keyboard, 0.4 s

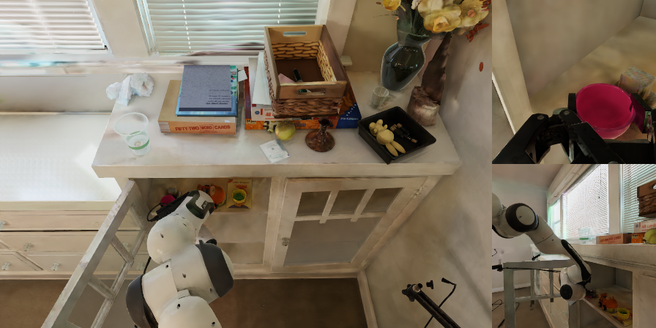R -320 1107 660, -57 37 73, 79 -1 62, 57. Camera 1143, 0 79 61, 100 0 0

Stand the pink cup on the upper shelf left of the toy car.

> d1 x41
